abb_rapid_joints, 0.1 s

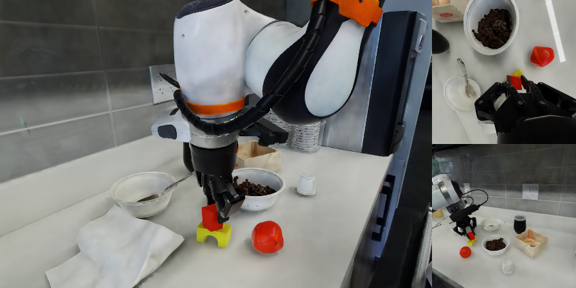R joints 19 0 4 -156 -40 157 -14, 378 146 67, 17 -20 -96, -93 28 -22, 31. Camera 89 454 339, 64 -70 -32, -74 -67 -4
MoveAbsJ [18.9,0.2,4.4,-156.1,-39.8,156.6,-13.6], vmax, fine, tool0;
g_MoveTo 31.4;

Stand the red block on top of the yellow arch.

g_MoveTo 6.0;
